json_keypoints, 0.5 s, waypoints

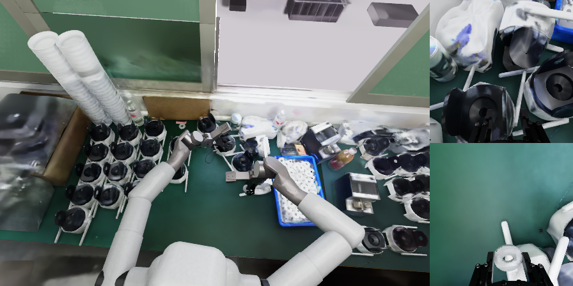R 406 -205 127, -1 13 -99, 100 3 -1, 41. L 645 -93 114, 30 -66 -69, -91 -41 0, 40. Camera 79 -39 1172, 48 1 -88, 6 -100 2
{"right": {"points": [407.5, -220.2, 245.7, 375.5, -205.6, 126.9, 436.7, -204.0, 126.4]}, "left": {"points": [609.5, -13.6, 197.4, 617.7, -104.8, 114.3, 672.3, -80.4, 114.3]}}

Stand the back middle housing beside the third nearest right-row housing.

{"right": {"points": [409.8, -362.1, 261.0, 407.5, -338.7, 142.9, 426.6, -344.8, 143.0]}, "left": {"points": [612.2, -17.6, 191.2, 638.3, -100.7, 108.1, 656.6, -92.5, 108.0]}}
